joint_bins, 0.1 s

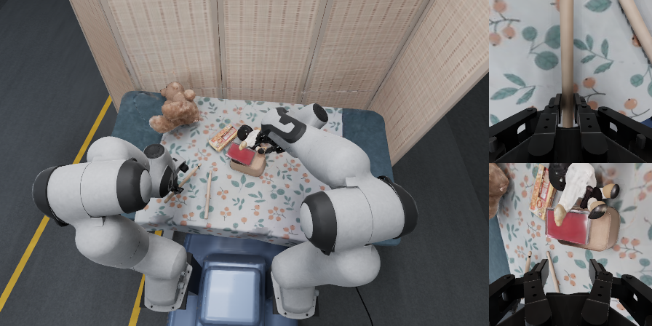R joints 22 -10 -13 -147 43 142 -54, 460 -105 228, 13 49 -86, -23 -83 -51, 50. L joints -15 -4 20 -170 6 166 -11, 319 273 66, 0 0 -100, -56 -83 0, 14. Camera -153 -41 1196, 48 1 -88, 4 -100 1

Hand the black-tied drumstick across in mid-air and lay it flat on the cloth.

128 128 128 128 128 128 128 150 128 128 128 128 128 128 128 0
